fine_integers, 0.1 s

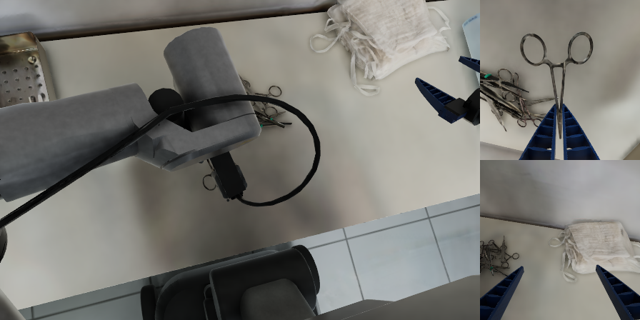R 338 -316 225, 79 22 -58, 25 -97 -3, 101. L 335 96 81, 5 -5 -100, -29 95 -6, 7. Camera 191 172 703, 14 -22 -97, -23 -96 18
33767,-31568,22490,-26527,-3147,-13703,10100,33502,9644,8055,-4641,30628,-872,684

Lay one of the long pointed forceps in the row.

33767,-31568,22490,-26527,-3147,-13703,10100,27900,12396,7406,-1819,30788,-423,0
